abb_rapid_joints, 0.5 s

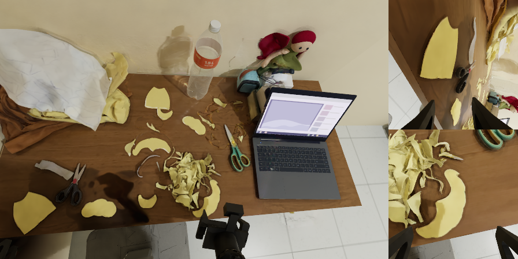R joints 59 -42 3 143 -59 -22 -53, 211 -294 94, 57 -17 -81, -28 -96 0, 89. L joints -59 -5 19 -129 90 37 -6, 216 265 67, 81 -30 -50, 47 -18 86, 39. Camera 274 -135 693, 33 -19 -92, -13 -98 15
T_ROB_R: MoveAbsJ [59.4,-41.5,2.6,142.7,-59.2,-21.6,-53.4], vmax, fine, tool0;
T_ROB_R: g_MoveTo 88.6;
T_ROB_L: MoveAbsJ [-59.1,-4.6,19.0,-129.0,90.0,36.6,-6.4], vmax, fine, tool0;
T_ROB_L: g_MoveTo 39.1;

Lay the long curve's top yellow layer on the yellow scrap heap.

Stop;
